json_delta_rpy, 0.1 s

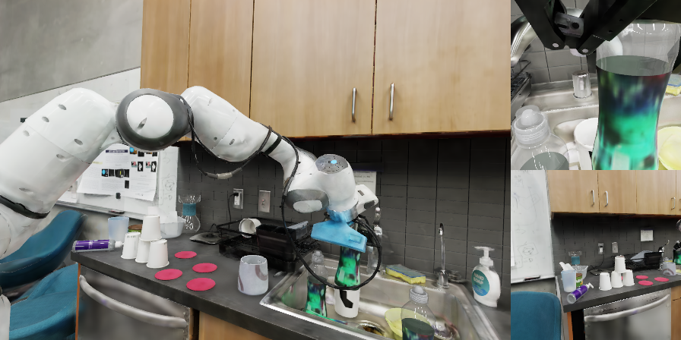R 668 -524 284, 70 -12 -70, -22 -97 -6, 70. Camera -163 -563 499, 91 41 0, 41 -91 4

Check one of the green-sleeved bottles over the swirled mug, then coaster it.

{"arm": {"position": {"x": -4.2, "y": 3.2, "z": 2.5}, "rotation": {"roll": 1.3, "pitch": 0.1, "yaw": 0.1}, "grip": 0.34}}
